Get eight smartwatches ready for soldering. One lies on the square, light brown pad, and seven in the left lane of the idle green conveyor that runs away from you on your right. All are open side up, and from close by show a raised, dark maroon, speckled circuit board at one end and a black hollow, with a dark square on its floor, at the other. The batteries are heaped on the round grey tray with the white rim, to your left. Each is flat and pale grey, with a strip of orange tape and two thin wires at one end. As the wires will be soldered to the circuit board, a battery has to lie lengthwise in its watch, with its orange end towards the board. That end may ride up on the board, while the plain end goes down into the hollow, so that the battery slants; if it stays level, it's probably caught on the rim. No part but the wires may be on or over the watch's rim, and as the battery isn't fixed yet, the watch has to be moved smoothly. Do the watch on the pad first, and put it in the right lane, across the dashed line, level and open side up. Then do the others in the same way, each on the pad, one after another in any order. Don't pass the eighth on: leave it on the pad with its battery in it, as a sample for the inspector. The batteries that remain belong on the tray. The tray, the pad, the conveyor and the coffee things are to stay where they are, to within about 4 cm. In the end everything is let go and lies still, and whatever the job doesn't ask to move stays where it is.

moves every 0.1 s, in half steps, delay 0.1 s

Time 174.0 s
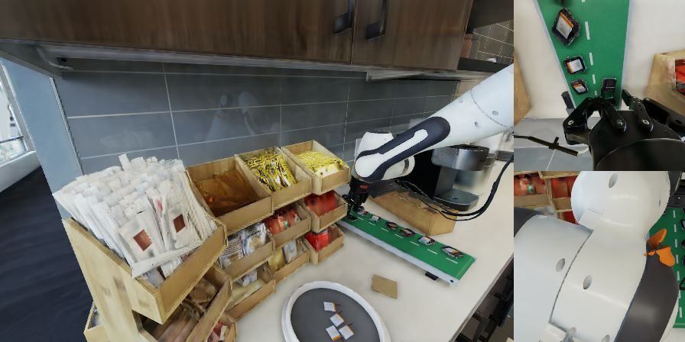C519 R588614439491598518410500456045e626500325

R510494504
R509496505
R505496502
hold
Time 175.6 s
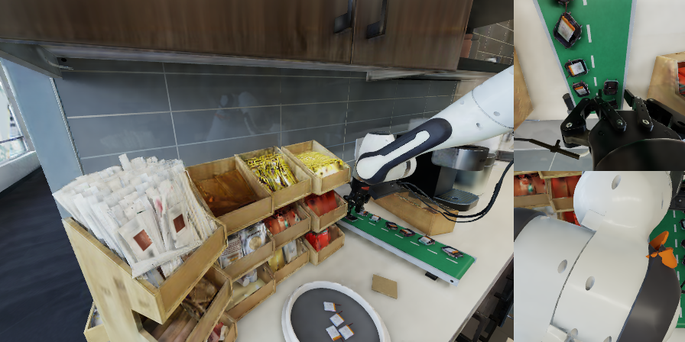C519 R590615439492598518410501457056e627500325

R501520508
R501520508
R501524508
R501530508
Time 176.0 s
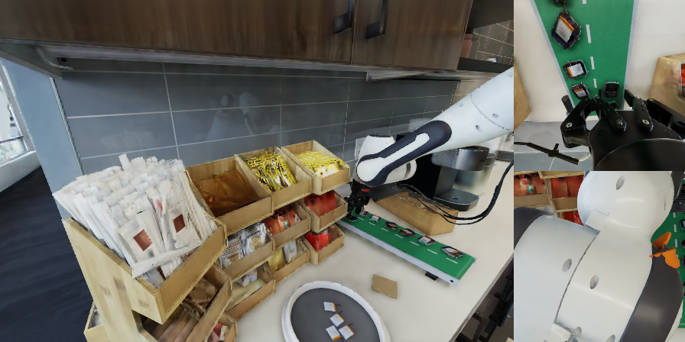C519 R590617439492598518410501456056e627501326

R499534509
R499530507
R497524508
R497518508
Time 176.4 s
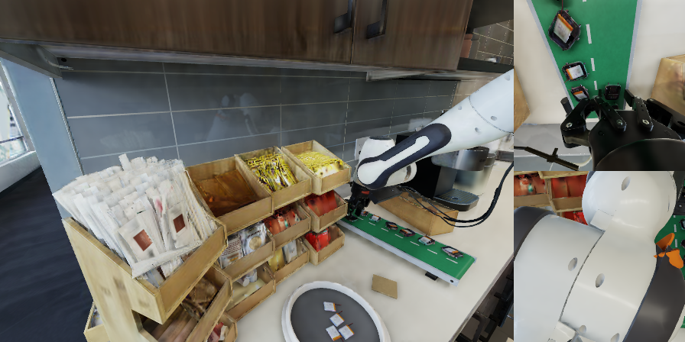C519 R590619439492598518410500456056e628502326

R497514508
R497512508
R497514508
R497512508
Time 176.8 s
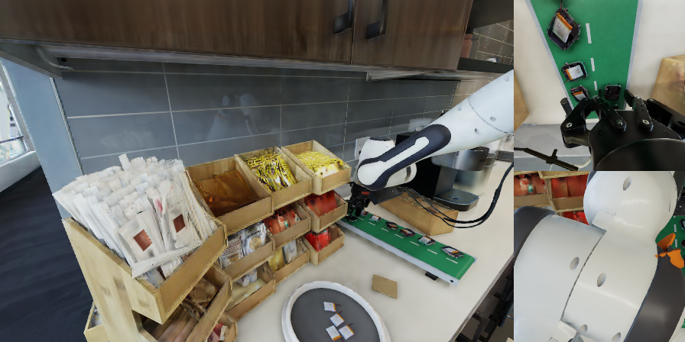C519 R590620439492598518410500456056e628502327

R498510505
R498504505
R500500504
R500498504
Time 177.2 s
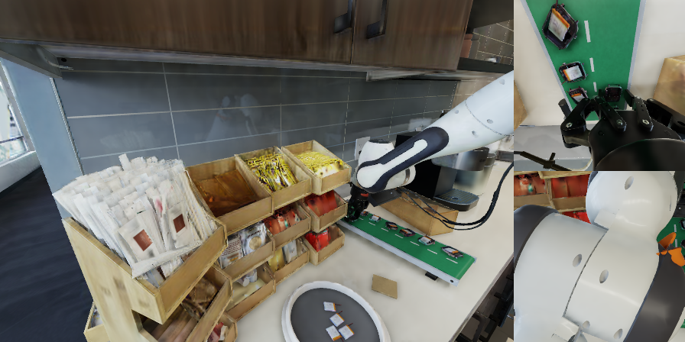C519 R590621439491598519410500456056e627503328

R500496504
R500496504
hold
hold
hold
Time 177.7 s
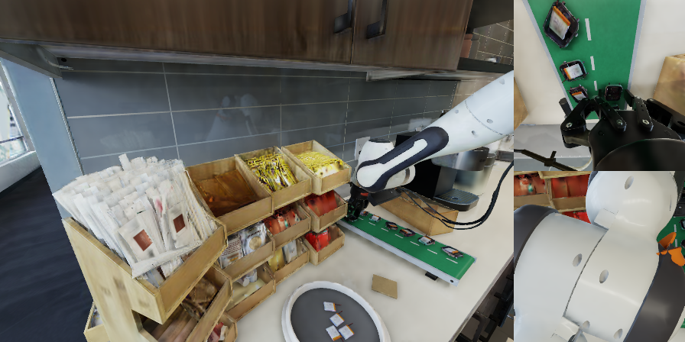C519 R590621440491598519410501456056e627503328

hold
hold
R501502497498500501460
R501502497498500501460
R501500497498500501460
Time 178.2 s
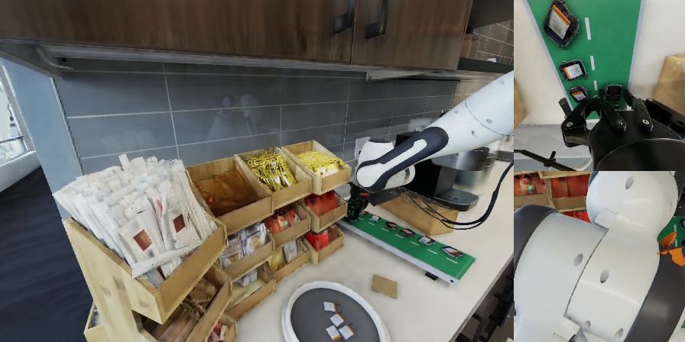C519 R590621440491598519410500456048e627503328

R501500497498500501460
R501490497498500501464
R501478497498500501464
R501456497498500501464
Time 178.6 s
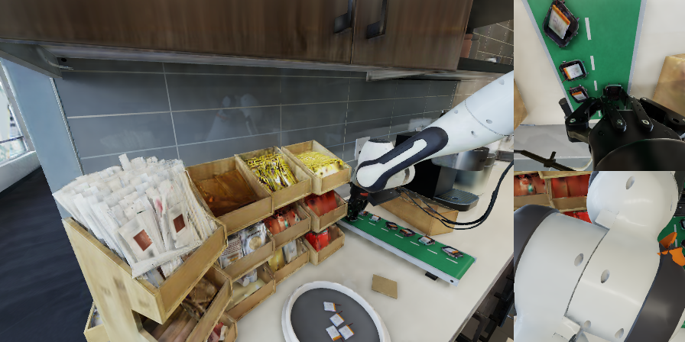C519 R590621440491598519410500456036e627503328

R500438496
R504444473498510501490
R510456449498518501490
R516472401496536500490
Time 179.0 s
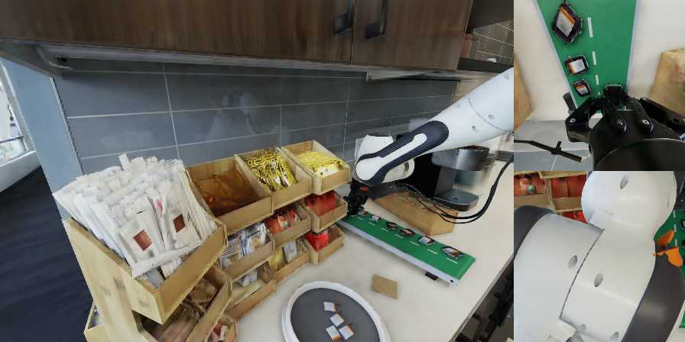C519 R590615441492598519409500459036e627501326

R523486359496552500490
R521490321495564498490
R520488302499570496490
R512486286502574495490
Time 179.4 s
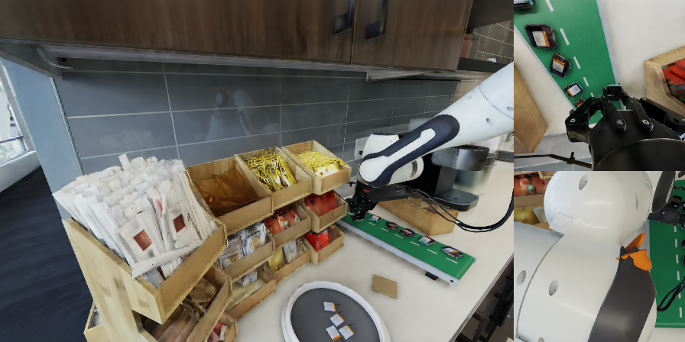C519 R591614426495599516402498482036e622495315

R507486280506576493490
R499486272508578493490
R493488268511578489490
R491490278513574488490
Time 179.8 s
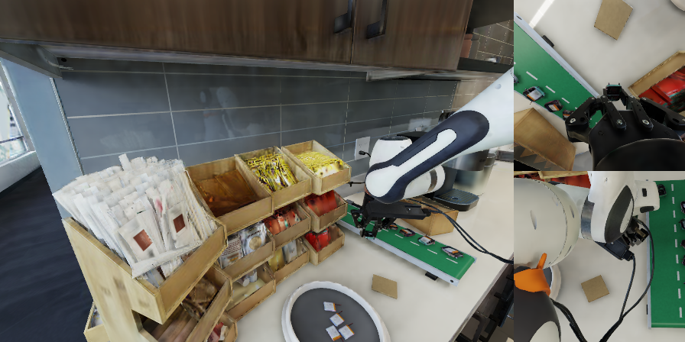C519 R586614397500599513402498519036e612488292

R490494286514570488490
R506516338513554488490
R520538389513540490490
R534560439510524492490
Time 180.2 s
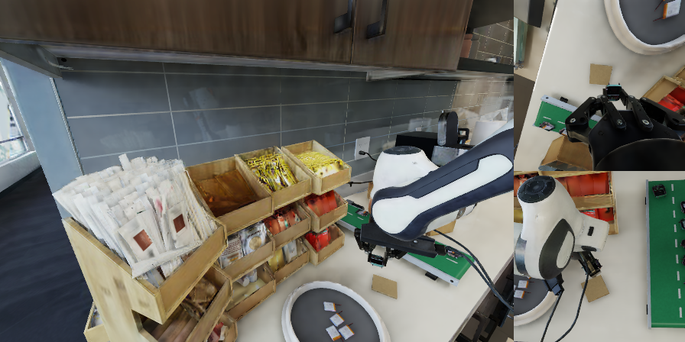C519 R578615369508599515412500547036e603489265

R535576473507516497490
R529568493504510500490
R524556501503508501490
R519540503
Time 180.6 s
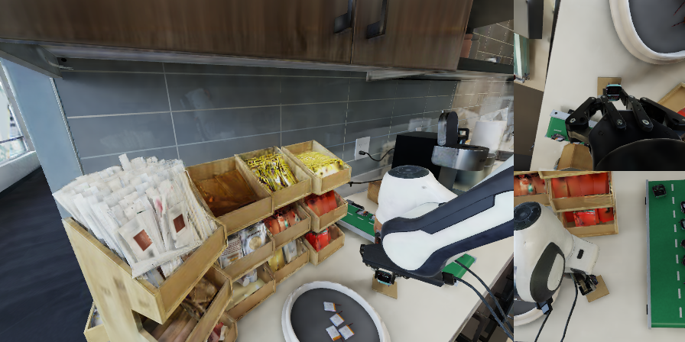C519 R580623363511598517415501553036e601490262

R515530505
R514522503
R516516502
R516512502
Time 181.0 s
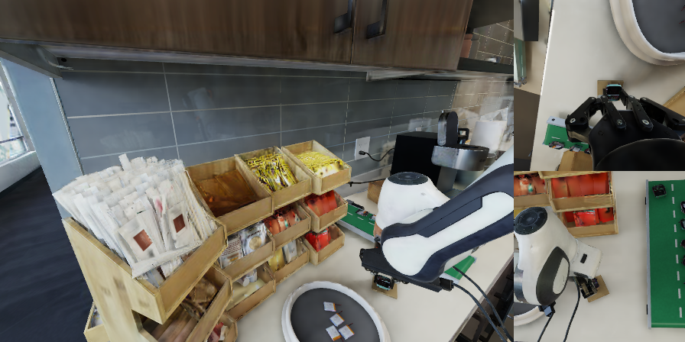C519 R580627363510598516416500554036e600489267

R519508503
R519508503
R519506503
R518506501
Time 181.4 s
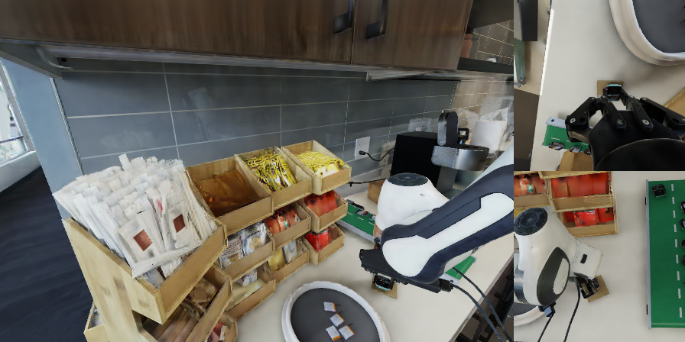C519 R581627364510598516416500555036e600489267

R513506499
R508502499
R504500500
hold
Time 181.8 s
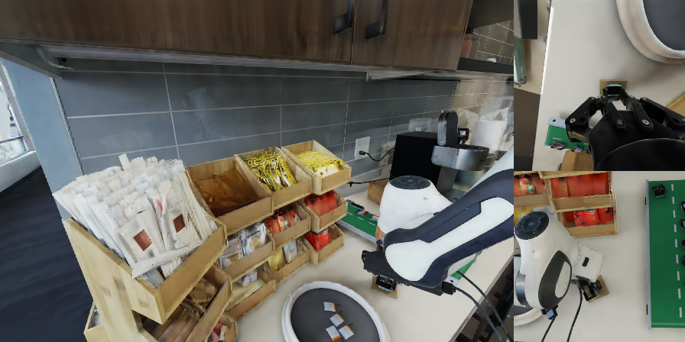C519 R582628364511598517417500555036e599490268

hold
hold
R500498500500498500518
R500498500500498500518
R500488500500498500518
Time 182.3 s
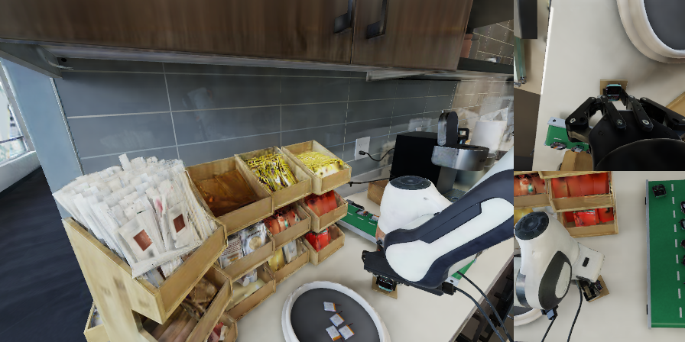C519 R582628364511598517417500555039e599490267

R500478500500498500512
R497446499500500500500
R494420496498502501500
R461418483496522506500
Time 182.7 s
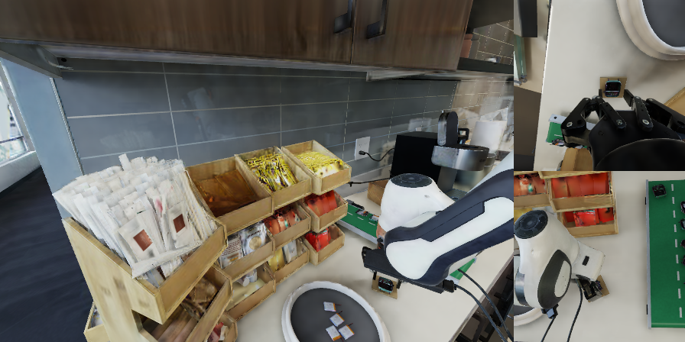C519 R583626364512598518417500556054e599490265

R429428472496542512500
R380452453493572520485
R345474441491596525485
R322488431487612527487
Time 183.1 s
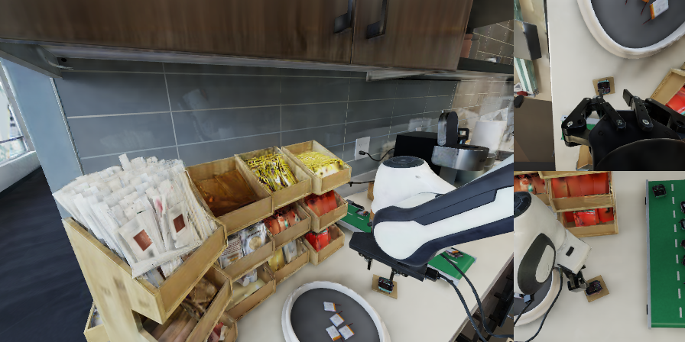C519 R574617362511598516433495574046e598493255

R311494431483620528500
R323494439482616525500
R332494446479610523500
R372494461480582519500
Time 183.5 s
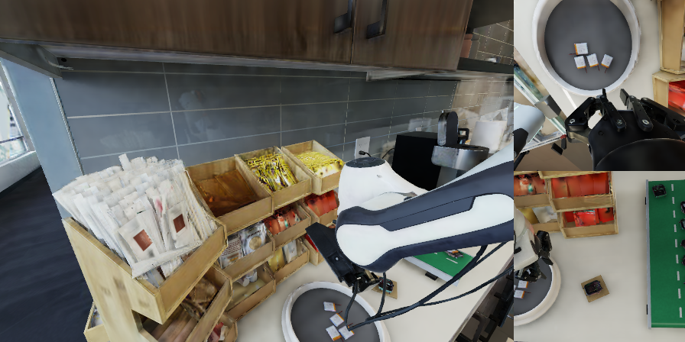C519 R549616352507599509486492599038e594495253

R406492471483556516500
R441492483484532513500e488498524
R460492486487518512500
R470492488488508509500
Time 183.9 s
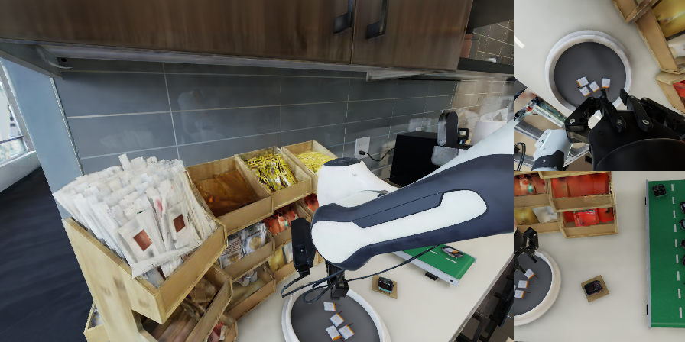C519 R538617350504600505514494599038e590496255

R473492487488504509500
R473492487490504508500
R473492485490502508500
R477492490491502506500
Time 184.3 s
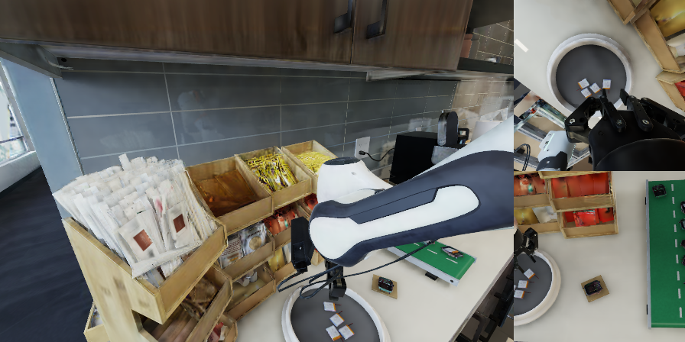C519 R537616349502600503517497598038e589496256

R484494493493500505500
R492498497
hold
hold
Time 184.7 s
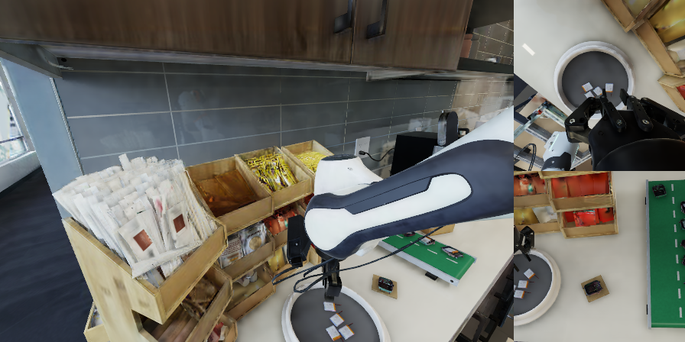C519 R535615348500600500518500598038e589495257

hold
hold
R503500503
R503500503
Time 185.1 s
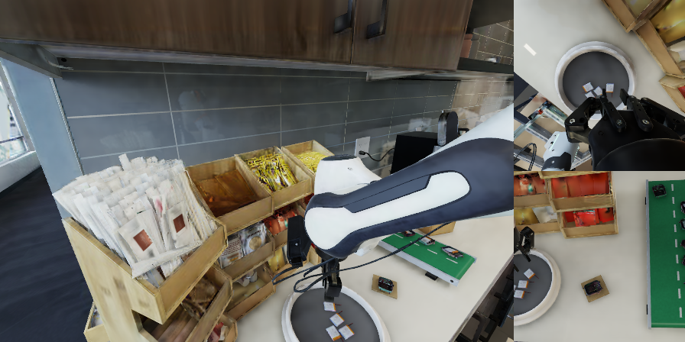C519 R534616348500600499518501598038e590495257

R503500503
hold
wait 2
R503504501502500499492
R503508501502500499492
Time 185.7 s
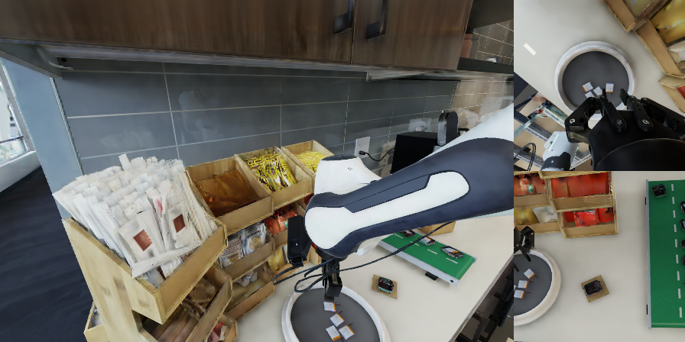C519 R535616348500600499517501598037e590495258

R503524501502500499494
R503540501
R503556501
R501562502
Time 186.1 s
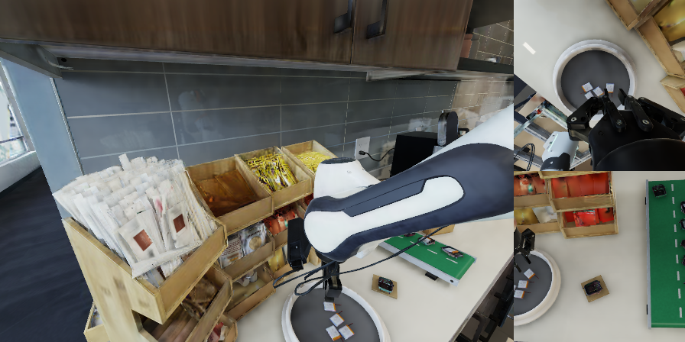C519 R535618348501600499517501599030e589495259

R498550501
R496536501
R494520500
R492512501
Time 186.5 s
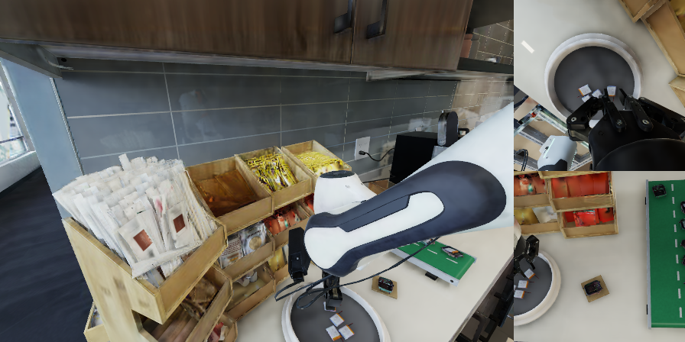C519 R536625348501600499517501599031e587495263

R492508501
R494506500
R494508500
R494512500
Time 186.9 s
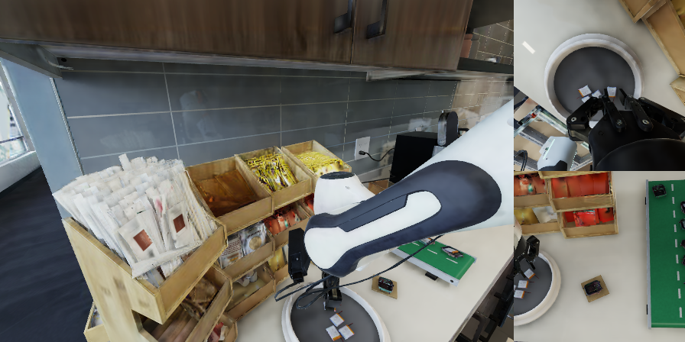C519 R536625348501600499517501599031e587495264

R496514500
R499516498
R500510500
R500508500
